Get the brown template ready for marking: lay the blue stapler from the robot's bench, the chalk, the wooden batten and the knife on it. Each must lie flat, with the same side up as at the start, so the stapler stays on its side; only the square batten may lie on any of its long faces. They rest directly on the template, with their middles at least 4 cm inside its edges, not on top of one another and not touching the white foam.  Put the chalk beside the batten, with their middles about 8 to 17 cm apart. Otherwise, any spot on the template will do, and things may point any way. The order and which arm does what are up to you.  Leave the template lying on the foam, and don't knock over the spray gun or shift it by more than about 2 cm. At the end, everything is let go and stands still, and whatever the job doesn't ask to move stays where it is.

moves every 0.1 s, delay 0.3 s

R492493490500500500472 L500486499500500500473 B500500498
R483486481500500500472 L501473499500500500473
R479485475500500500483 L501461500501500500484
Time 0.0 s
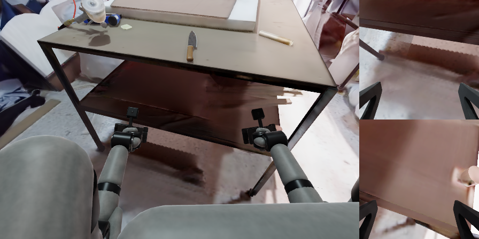C546 R590661382515568572597477501089e577605266 L449658383491565575598517497089e457605264

R479490472 L499462498
R488495482e489508482 L498477498
R488493483e487508483 L499478498
R482489479 L499472496
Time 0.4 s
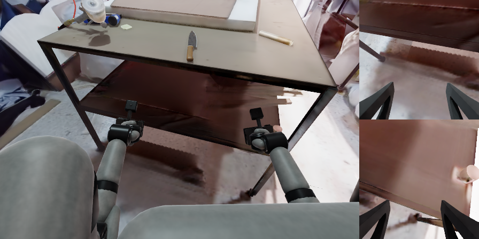C546 R584654376516567573597476501060e576608259 L450647383491565575599517497061e456605264

R485490485 L500473500
R486492484 L499473501
R485488480 L500470498
R488489486e486505486 L500474500e501499502
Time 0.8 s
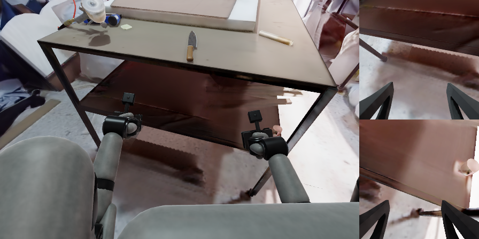C546 R579650369515567573597476501061e573611252 L450637382491565575599516497061e455605263

R487482483e486504486 L500471502502504500500e494496503
R482470476 L502469498500508499500
R481451481 L501459498500510499500
R490448487 L500457500499511499500
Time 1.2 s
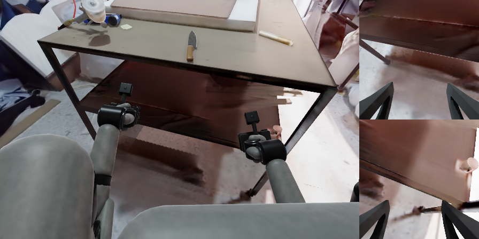C546 R574646362517567572597475501061e571612247 L449628381491565575599517497061e453604264

R498444495 L501458499498511499500
R499440501 L501458499498511500500
R500439508500499499500 L501458499497512500500
R504459502500500498500 L500471499498507500500
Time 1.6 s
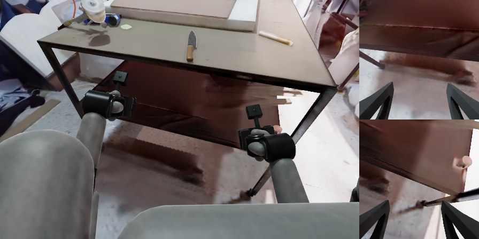C546 R569629355516569571597477501061e570611245 L450615380503567574598513484061e446599266

R500456506500500500500 L498468499498507501500
R499472499500500501500 L501481498497505500500
R499478499 L500489498498502500500
R499470501500500500500 L502480498497505500500
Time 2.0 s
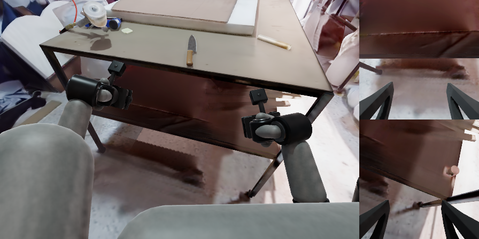C546 R569618356516569571597476501061e576610252 L450608380513569572595512471061e438593268

R499474497500500500500 L502484498497505500500e490463498
R499458505500500500500 L500474498496507501500
R500470500500500500500 L500478499497505501500
R500479499502500500500 L500483500
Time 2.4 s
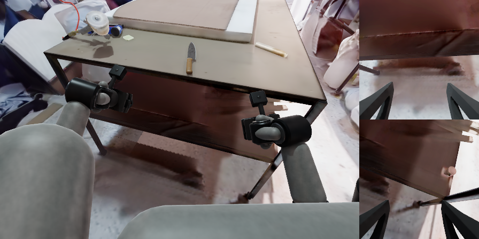C546 R569619356516569571597476501061e576610251 L450612379518571568593510466061e435591267

R499474500500494502500 L501479498497505501500
R500478496500494501500 L502485496496504501500
R503462503501492501500 L498473498496506501500
R499473497501495501500 L500477500497505501500
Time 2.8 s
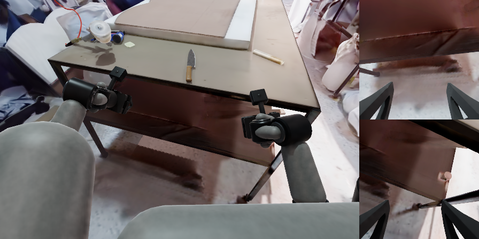C546 R568619356514569571597478503061e577609251 L450614379522573565591509460061e432588267

R502465498500491501500 L499469500496507502500
R498458498498484503500 L501465497493509502500
R504451501495482502500 L498457498492510504500
R504448506495482501500 L496453500493509505500
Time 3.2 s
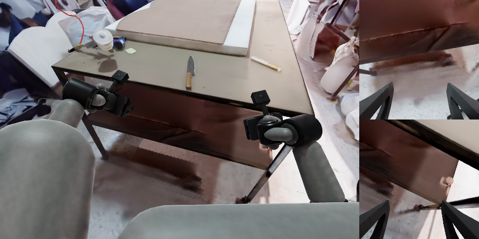C546 R568619355505569572597480512061e587606251 L451618378526576559588507453061e428584268

R501454509493481501500 L498458499493509505500
R503460511491482500500 L498464498492509505500
R508463516489483499500 L497464498492509506500
R510463519489484498500e535413531 L495462499493508507500
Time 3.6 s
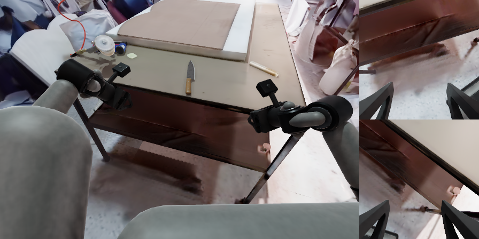C546 R568608356485573566592486536061e604592256 L451610378530583547580505441061e424572273

R511466521489485496500e527402529 L495462500493508507500
R514466524490486494500 L495463500493507507500
R516463527491486492500 L496464500493507508500
R513461528492486492500 L497463501494507509500
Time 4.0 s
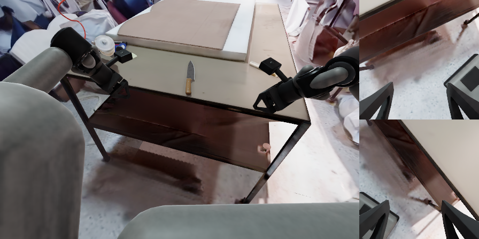C546 R569597361471583547581495559061e616567269 L452598376530590532571501430061e421554279

R509461527492487492500 L498464501495508509500
R504463526492487492500 L501464501495508508500
R502466525492487490500 L500466500494507508500
R502467524492487489500 L500467500495507509500
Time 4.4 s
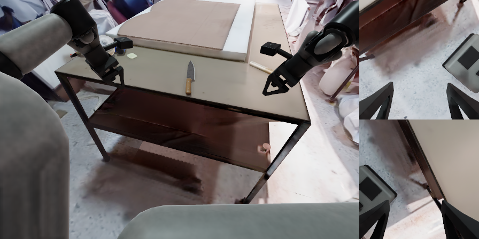C546 R576589370473593526568498574061e615538280 L450587375523596518564499423061e424538283

R496477515496491494500 L501478501498505506500
R493487507500496498500 L501489502500502502500e505486501
R495497500 Le502492500
R498499499 L498501499
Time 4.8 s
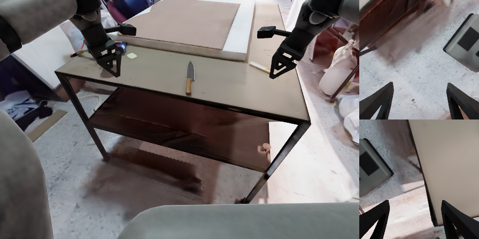C546 R579579378484598512555499584061e604526289 L451575374514599509556499417061e428527286

R498499499 L500497500
R498499499 L501498500
R498499499
hold
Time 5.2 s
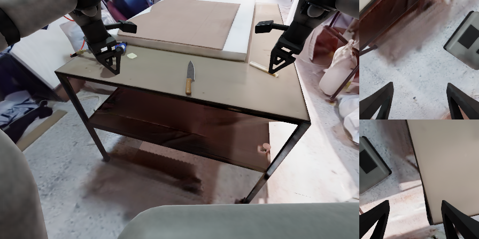C546 R578577379484598512553498585061e602524290 L450575374513599508556499417061e430524286

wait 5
B505502499
B509504498
B513507497
B516508496
B518509496
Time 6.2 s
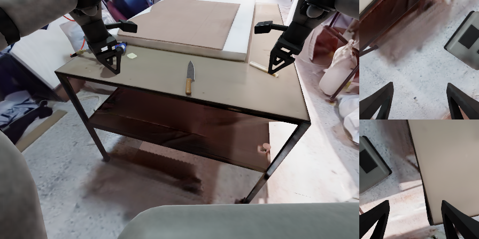C546 R577577379484598512553498585061e602524290 L451575375513599508556499417061e430524287

B518509496
B518509496
B518509495
B518509495
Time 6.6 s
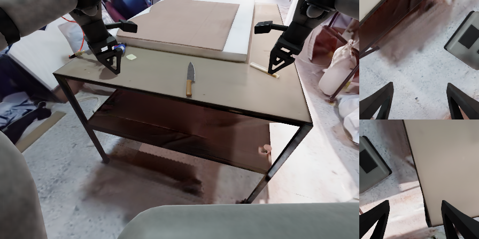C546 R577577379484598512553499585061e602524290 L451575375513599508556500417061e430524286

B518509495
B518510495
B518510496
B518510496
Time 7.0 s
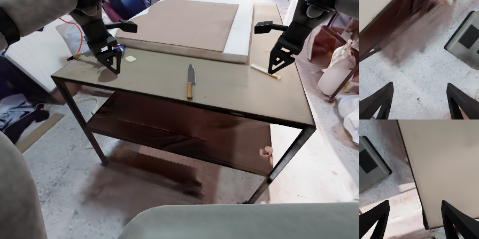C546 R577577379484598512553499585061e602524290 L451575375513599508556500417061e430524286

B518509496
B518509496
B517509495
B517509495
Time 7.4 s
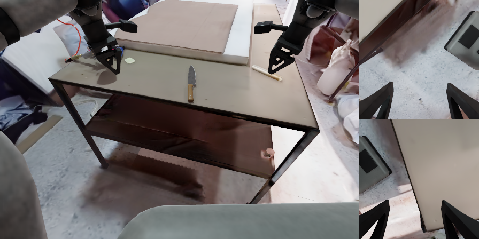C546 R577577379484598512553499585061e602524290 L451575375513599508556500417061e430524286

B517509495
B518509495
B518509496
B518509496
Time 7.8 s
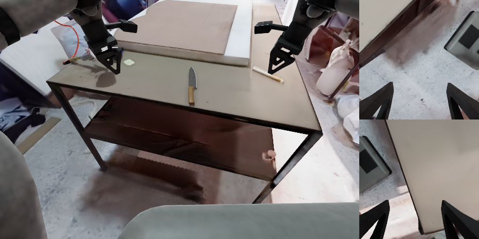C546 R577577379484598512553499585061e602524290 L451575375513599508556500417061e430524286

B518510496
B518510496
B518510495
B518509495
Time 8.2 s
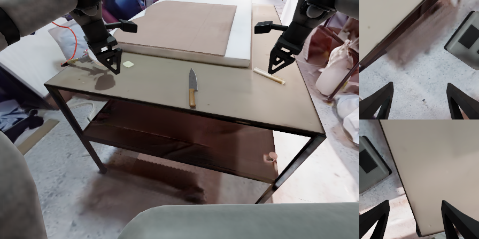C546 R577577379484598512553499585061e602524290 L451575375513599508556500417061e430524286

B518509495
B518509496
B518509496
B518509496
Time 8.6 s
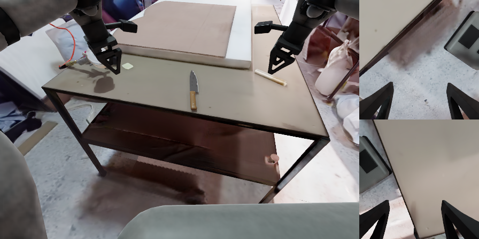C546 R577577379484598511553499585061e602524290 L451575375513599508556500417061e430524286

B517509495
B517509495
B517509495
B518509496
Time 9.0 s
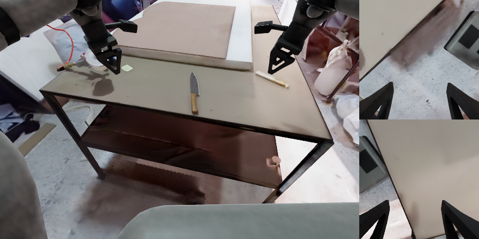C546 R577577379484598511553499585061e602524290 L451575375513599508556500417061e430524286

B518510496
B518510496
B518510495
B518509495
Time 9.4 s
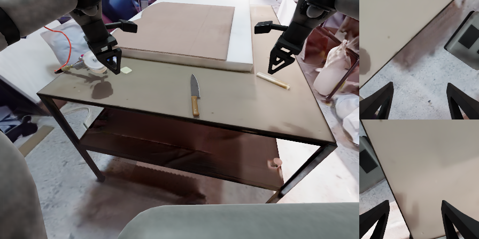C546 R577577379484598511553499585061e602524290 L451575375513599508556500417061e430524286

B518509495
B518509496
B518509496
B517509496
